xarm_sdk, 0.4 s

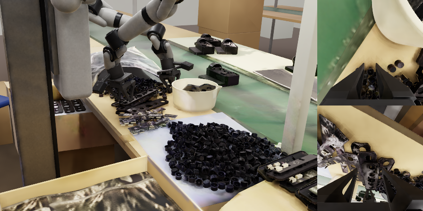R 193 92 45, 30 -3 -95, -36 92 -14, 63. L 448 182 21, 15 -22 -97, -82 -57 0, 28. Camera -252 -1097 493, 42 84 -35, 90 -44 2
right.set_servo_cartesian([193.2, 92.2, 45.2, -171.8, 15.4, -156.3])
right.set_gripper_position(597)
left.set_servo_cartesian([448.2, 181.8, 20.9, 179.8, -15.1, -55.0])
left.set_gripper_position(268)

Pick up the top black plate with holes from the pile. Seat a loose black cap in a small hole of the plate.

right.set_servo_cartesian([193.2, 96.0, 30.9, -172.5, 15.4, -156.4])
right.set_gripper_position(606)
left.set_servo_cartesian([447.6, 181.3, 20.2, 179.7, -15.2, -55.1])
left.set_gripper_position(261)
